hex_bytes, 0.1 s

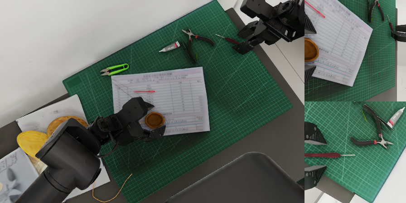R 287 885 423, -31 94 14, 41 0 91, 45. L 11 873 166, 55 77 32, 49 1 -87, 65. Camera 909, 0 97 24, 100 0 0

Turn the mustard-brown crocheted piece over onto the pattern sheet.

80980E7FF7F6805802FFF8067FD7F58008008004EF
